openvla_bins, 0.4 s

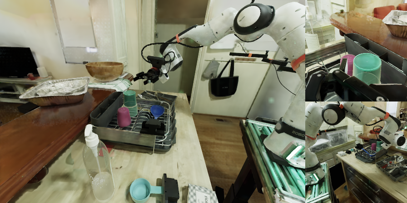R -83 -117 718, -67 48 -56, -73 -32 60, 85. Camera 458, 3 -90 -44

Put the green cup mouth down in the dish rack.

128 128 128 128 127 128 255
